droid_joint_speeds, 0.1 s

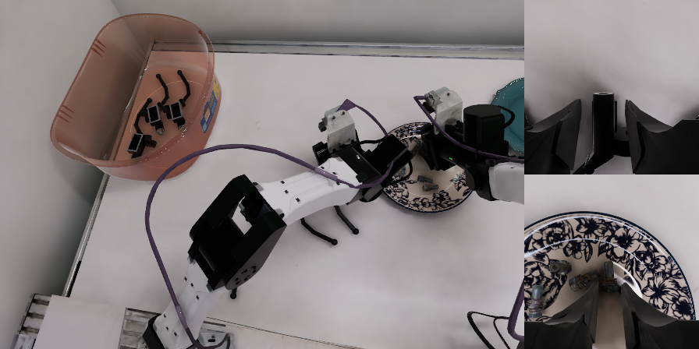R joints 9 112 53 20 -17 -12, 446 -189 30, 68 40 -62, 50 -87 -1, 21. L joints -51 134 98 -36 -54 -68, 411 15 47, 73 40 -55, 47 -88 -2, 43. Camera 2 3 876, 40 18 -90, 7 -98 -16

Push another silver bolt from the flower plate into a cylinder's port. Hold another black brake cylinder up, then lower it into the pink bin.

[0.00, 0.00, 0.00, 0.00, 0.00, 0.00, 0.76, -0.01, 0.00, -0.01, 0.01, 0.00, 0.00, 0.51]
